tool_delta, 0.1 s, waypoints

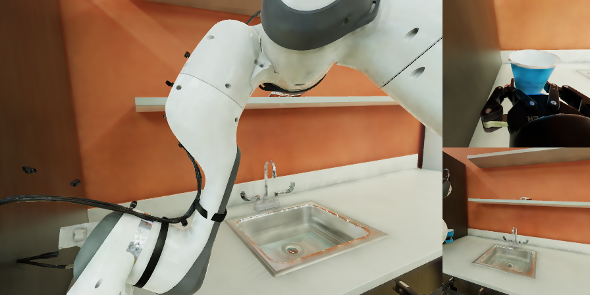R -278 324 516, -34 26 90, 93 -1 36, 69. Camera 434, -1 13 99, 100 5 0

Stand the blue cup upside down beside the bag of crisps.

R514509498500500500499
